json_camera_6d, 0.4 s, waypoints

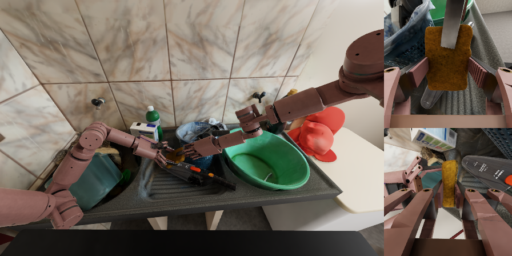R -52 127 610, -80 33 51, 59 59 54, 17. L -82 141 625, 75 41 52, 9 71 -70, 61. Base. Camera 716, 0 -77 -63
{"right": {"position": [-0.052, 0.127, 0.610], "rotation": [0.119, -0.733, 0.670, 0.595, 0.593, 0.543], "gripper": 0.017}, "left": {"position": [-0.082, 0.141, 0.625], "rotation": [0.656, -0.572, -0.493, 0.091, 0.708, -0.700], "gripper": 0.061}, "base": [0.000, 0.000, 0.000]}

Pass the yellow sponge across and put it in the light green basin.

{"right": {"position": [-0.053, 0.127, 0.610], "rotation": [0.117, -0.733, 0.670, 0.594, 0.592, 0.544], "gripper": 0.012}, "left": {"position": [-0.082, 0.142, 0.625], "rotation": [0.656, -0.571, -0.493, 0.091, 0.709, -0.700], "gripper": 0.081}, "base": [0.000, 0.000, 0.000]}
